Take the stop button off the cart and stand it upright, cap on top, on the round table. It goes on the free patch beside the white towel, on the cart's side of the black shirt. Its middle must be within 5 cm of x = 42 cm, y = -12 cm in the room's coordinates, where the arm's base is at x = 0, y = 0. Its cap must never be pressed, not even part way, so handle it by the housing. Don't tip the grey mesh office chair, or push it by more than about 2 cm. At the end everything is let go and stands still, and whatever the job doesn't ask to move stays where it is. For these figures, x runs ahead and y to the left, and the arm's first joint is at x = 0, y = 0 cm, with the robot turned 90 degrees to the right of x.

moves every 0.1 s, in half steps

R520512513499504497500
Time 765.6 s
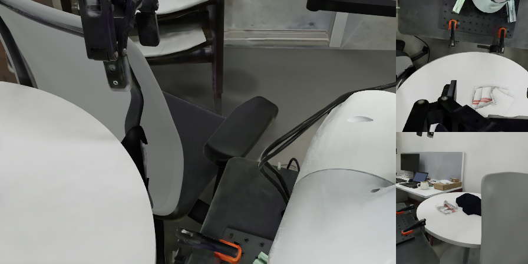C549 R484591349509598480477482404088e577525295

R542522524500508496500
R563534535501514491500
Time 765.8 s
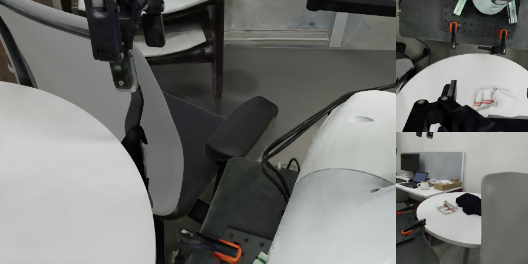C549 R486592351510597479475483405088e577526295

R578542541502518489500
R581544541502520489500
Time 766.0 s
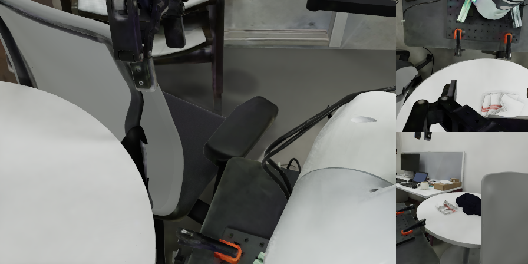C549 R492596354512597479469483406088e577526293

R582546539503520488500
R581546536503522488500
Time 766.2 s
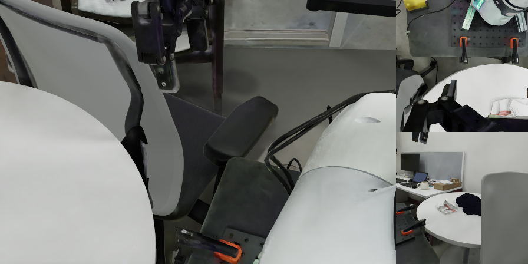C549 R498599357514597478464485408088e576526291

R578548537503522488500
R578550537503524488500
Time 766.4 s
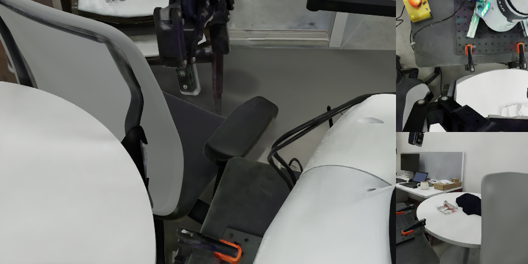C549 R504602359517596477459486410088e576526290

R576554537504526486500
R574556536504528486500
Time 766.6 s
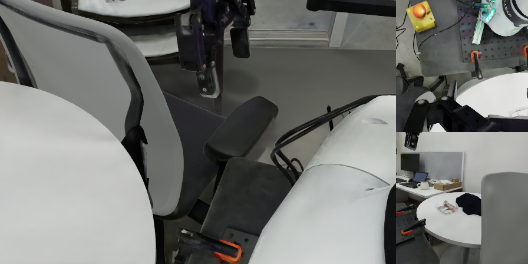C549 R510606362518596477454488412088e575527288

R574558536505528484500
R573560538505528484500
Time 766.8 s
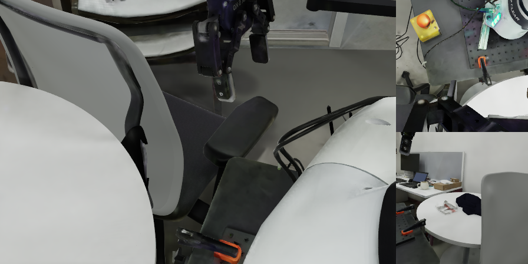C549 R515610364520595476448490415088e575526287

R573562538505526484500
R572562535503526483500
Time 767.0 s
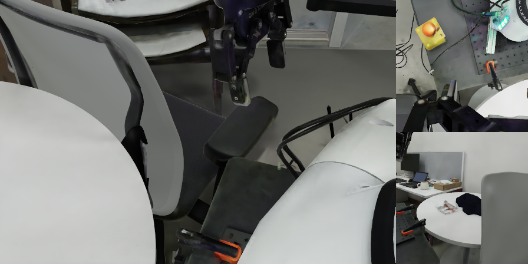C549 R521614366522595476442493419088e573526286

R571562534502524485500
R565558531502522485500
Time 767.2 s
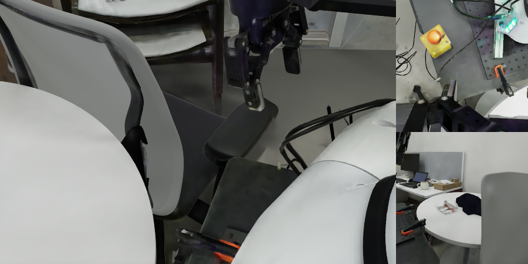C549 R526618368523594475438495422088e571524286

R551548527502518489500
R543540522501514491500
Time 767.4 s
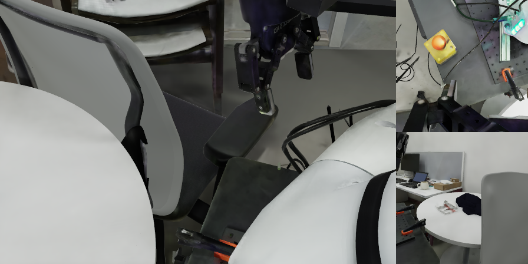C549 R530622370524593474435496424088e569523287

R537534520503512492500
R532532520503508492500
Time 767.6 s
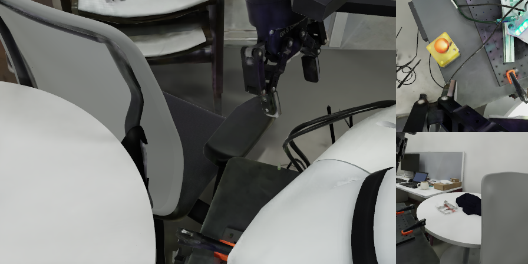C549 R532624371525593474433497426088e568522288

R529528518503508495500
R525524516503506495500
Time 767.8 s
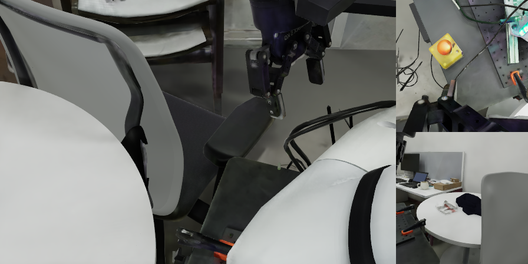C549 R534625372526593473432498426088e567522288

R522522514502506497500
R520520513502506497500
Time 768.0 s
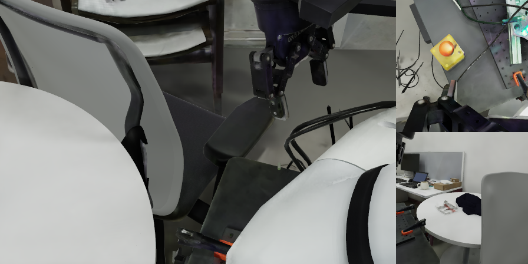C549 R535627372526593473432498427088e567521289

R520520513502504497500
R520520513502504497500
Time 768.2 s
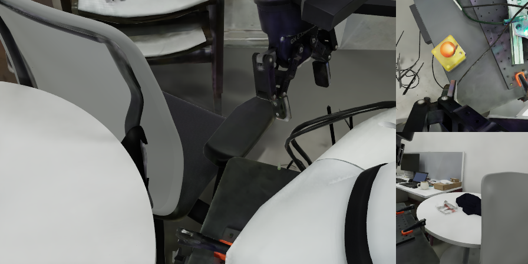C549 R536628373526593473431498428088e567521289

R517516511
R514512508
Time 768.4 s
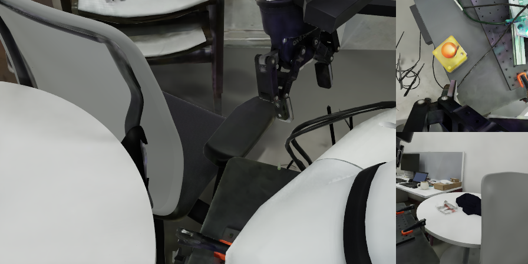C549 R537628373526593473431498428088e566521289

R509508508
R507508507
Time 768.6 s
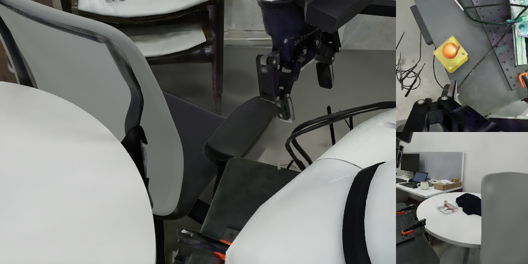C549 R538629373526593473431499428088e566521289

R506506506
R502504504
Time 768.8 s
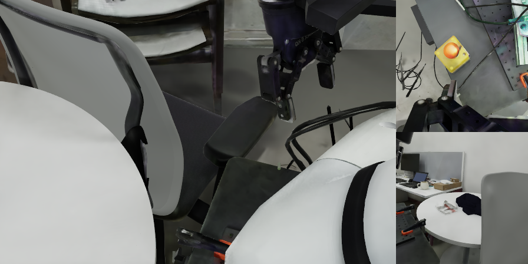C549 R538629374526593474431499428088e566521290

hold
hold
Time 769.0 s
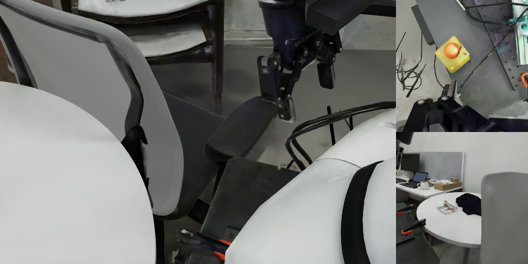C549 R538629374526593474430499428088e566520290

hold
hold
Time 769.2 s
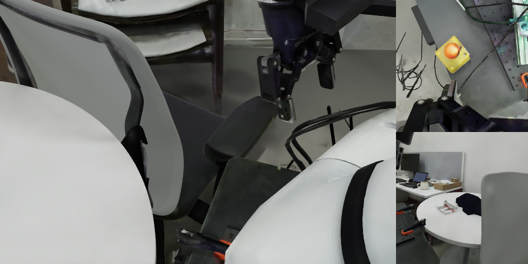C549 R538629374526593474430499428088e565520290

hold
R517514503503512499500
R534528509504524500500
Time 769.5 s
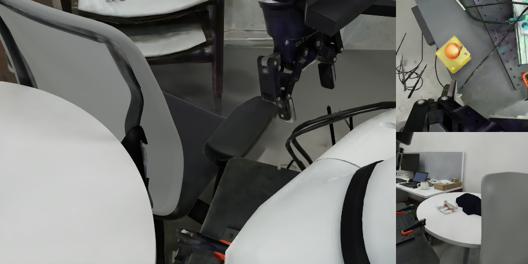C549 R539630374526593474428500430088e565520290

R548542511506536501500
R554548512505542503500
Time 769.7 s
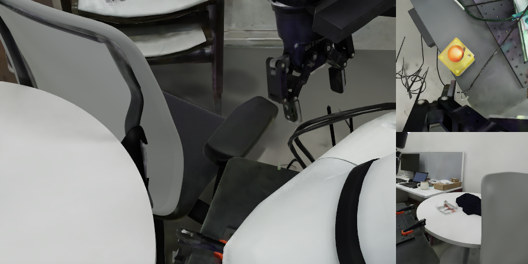C549 R543633375523594473422501437088e564520290

R552550511505546503500
R548550511505546503500
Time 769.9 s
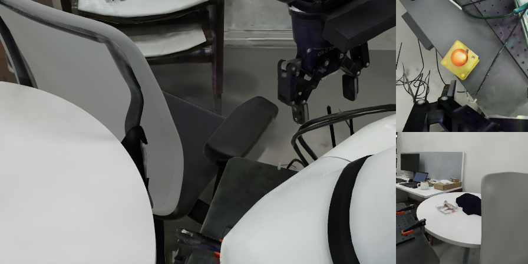C549 R547637376518594472415501447088e563519291

R545550511506548501500
R542552512506548501500
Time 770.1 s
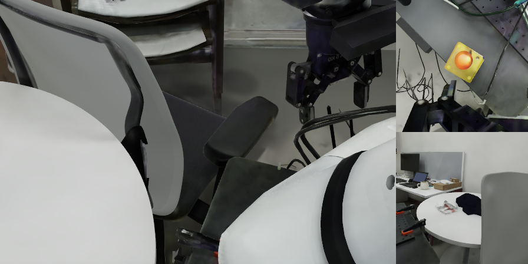C549 R550640377514595472409501458088e562518293

R539554510506548501500
R537556509506548501500
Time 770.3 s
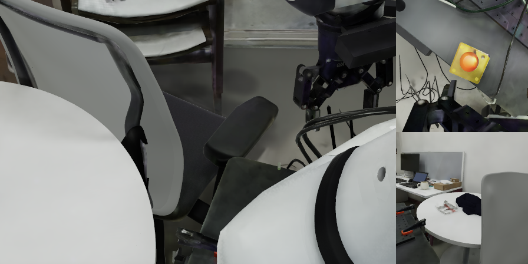C549 R554644379510596473405502470088e560517295

R534558507503546502500
R527556505503544502500
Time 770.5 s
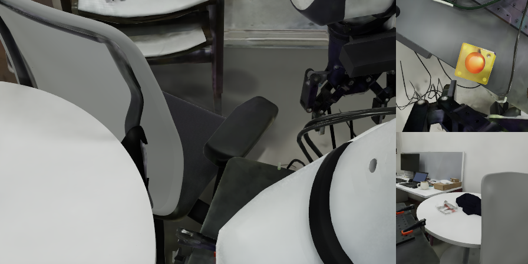C549 R557648379507596474402502481088e559516298

R518546504502536504500
R512542500501528503500
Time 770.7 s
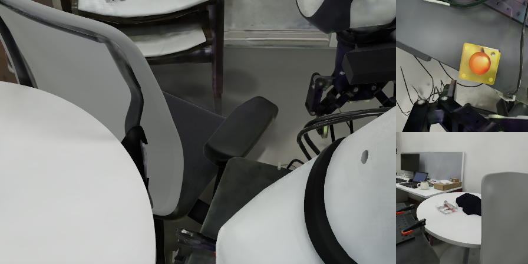C549 R559652380504597475401501490088e557515301

R506536499501520503500
R500532496499516502500
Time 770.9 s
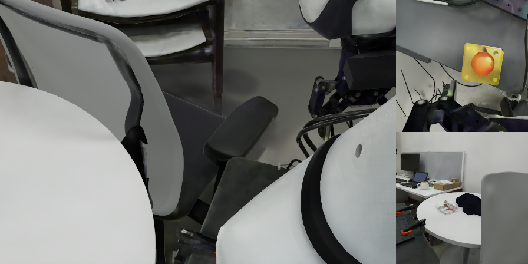C549 R560654380503597475400501494088e556515303

R498528496499512502500
R495524497498512503500
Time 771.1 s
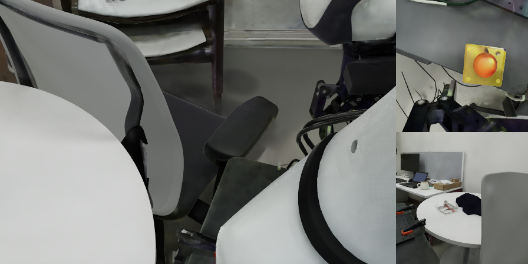C549 R561656379502597475400502497088e555514305

R494524499500510504500
R494522499500510504500e496498526
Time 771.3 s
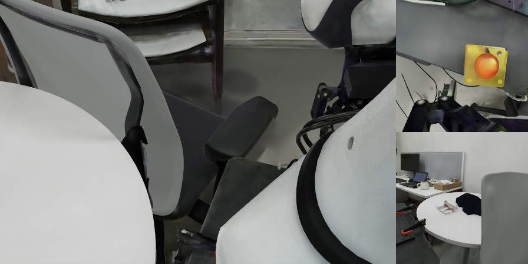C549 R561658379501597476400501500088e554514307

R492522497501508503500
R489516498499506502500
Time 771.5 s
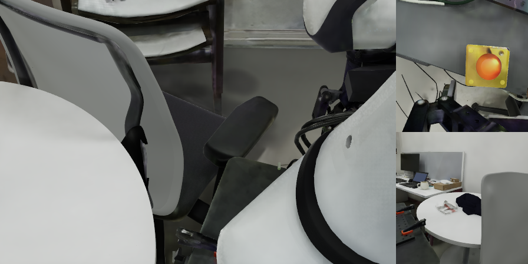C549 R562659379501597476400501501088e554514308

R487510499
R487506502
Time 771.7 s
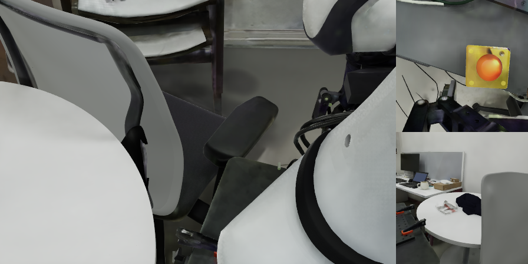C549 R562660379501597476400502502088e554514309

R487504502
R487502502
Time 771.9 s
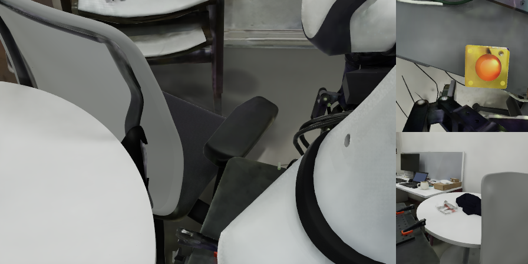C549 R561660379501597476400501502088e554514309

R490502501
R493500500
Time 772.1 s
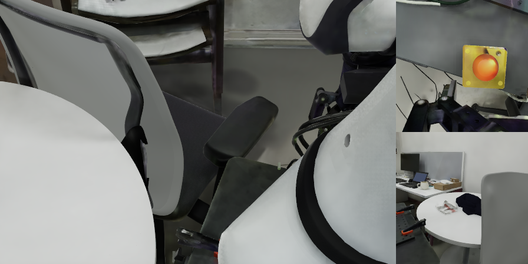C549 R560660379500597476400501503088e554514309

hold
hold
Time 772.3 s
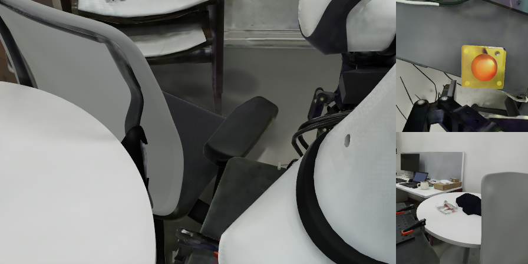C549 R560660379500597475400501503088e554514310

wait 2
R501526494
R502548489
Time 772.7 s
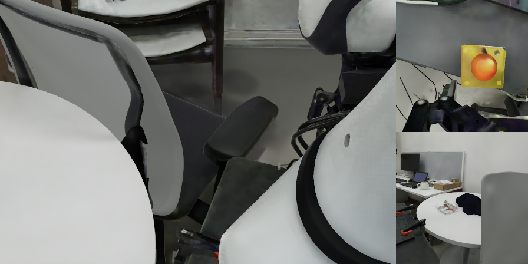C549 R560661379499597476400500504088e553514311

R503550488
R506554483
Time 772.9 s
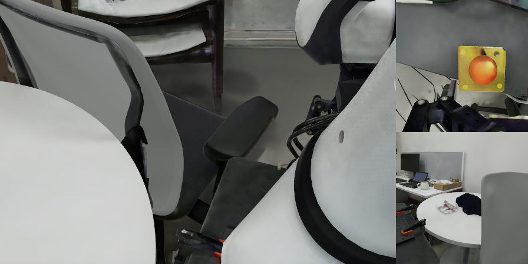C549 R559665378498597476400499506088e551513315

R508552484
R509550482
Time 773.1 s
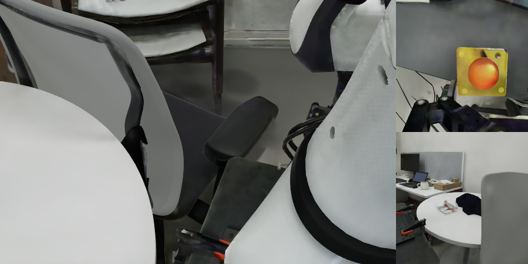C549 R559668378497597476400499506088e547513320

R511546483498494499500
R514536485498494496500
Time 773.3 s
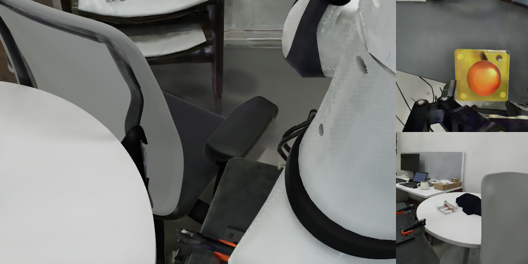C549 R559671377497597477400498507088e543513325

R516532486498492496500
R513528487498492496500
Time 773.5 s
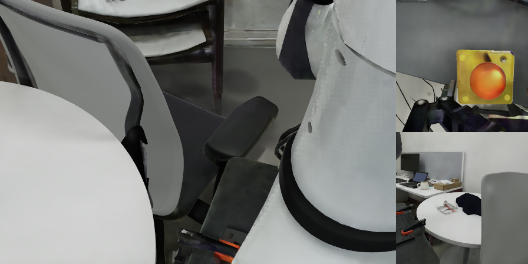C549 R559673377498597477400499507088e538514330

R508526486498492499500
R505526484497492498500
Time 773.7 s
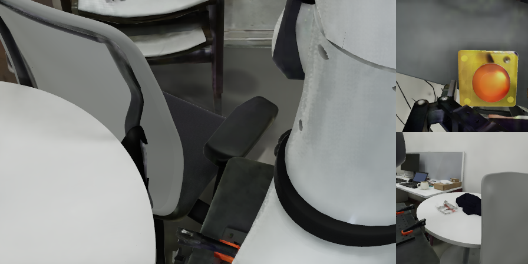C549 R560675377498597477400500507088e534515333

R503526483498492499500
R505522484498492499500
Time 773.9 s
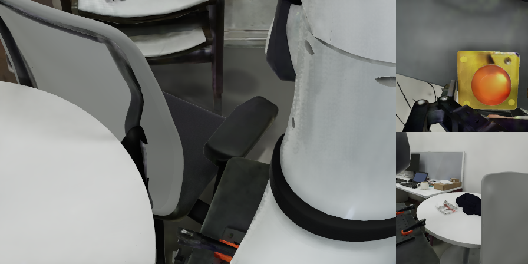C549 R560676376499597476400500506088e531515336

R505516484497494501500
R504510486499494502500
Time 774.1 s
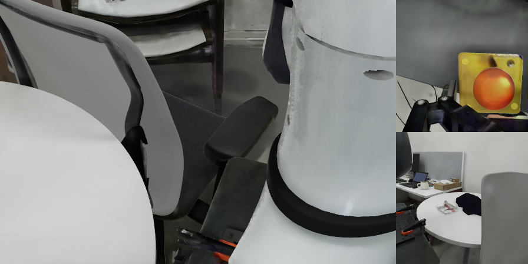C549 R560677376500597476400501506088e529516337

R502506489499494502500
R500504493500494504500
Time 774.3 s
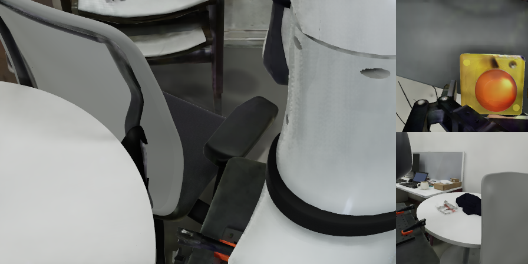C549 R560677376500597476400502506088e529516338

R498504492500494504500
R500504493
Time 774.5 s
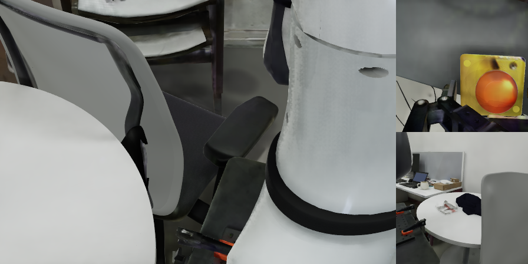C549 R560678375499597476400501504088e529516338

R499502494
hold
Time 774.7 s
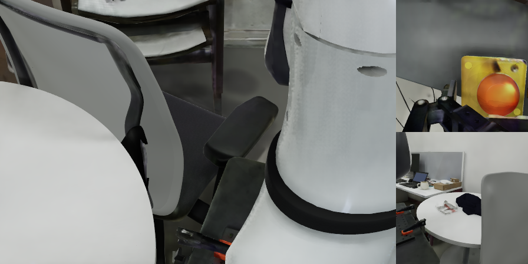C549 R561678375499597475400500504088e529516338

hold
hold
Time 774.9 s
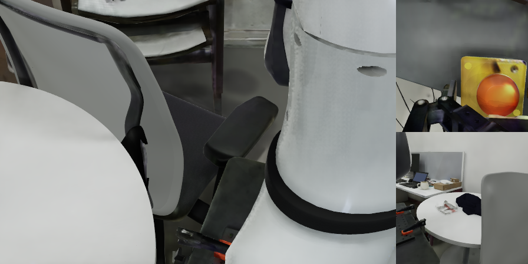C549 R560678374499597475400500503088e529516338

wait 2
R499500502500502500491
R499498502500502500491
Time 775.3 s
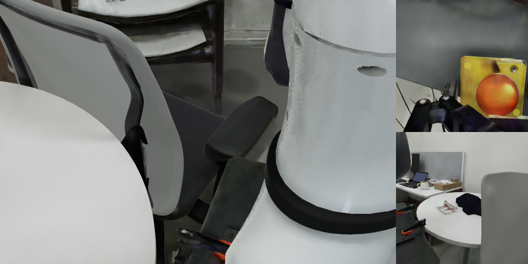C549 R560678375499597475400500503082e529516338

R499498502500500500487
R499498502500500500494
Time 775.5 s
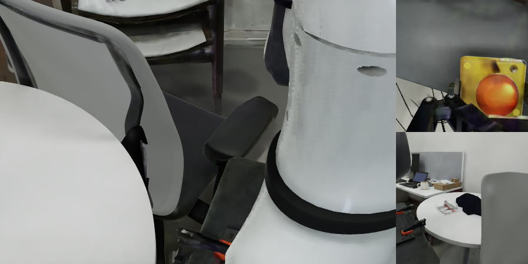C549 R560678375499597475400500503077e529516338

R499496502500500500485
R500494500500500500487
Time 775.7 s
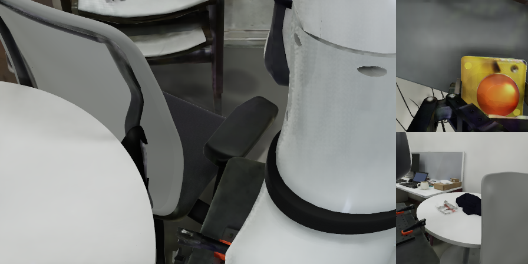C549 R560678375499597476400500503076e529516338

R500492500500500500460
R500490500500500500460
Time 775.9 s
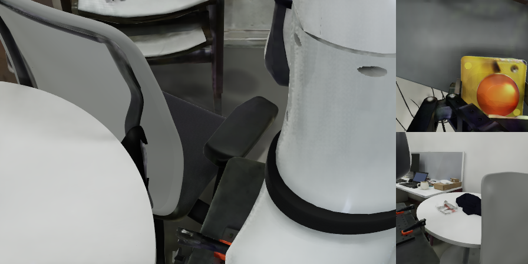C549 R561678374499597475400500503076e529516338

R497472501500502500460
R493454500
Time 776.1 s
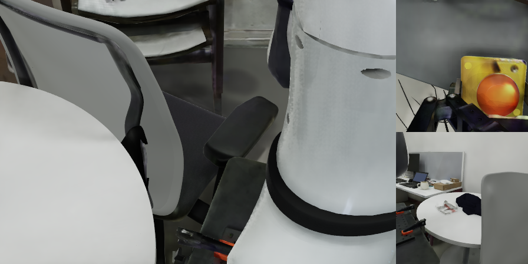C549 R563676374503597475400503501076e531516336

R479426499500504504490
R462404497503508511490e704498281
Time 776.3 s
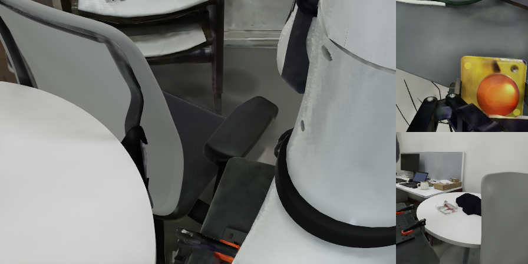C549 R563673373505596472400505499076e539514328

R455396500506510513490e685512274
R460390508510510511490
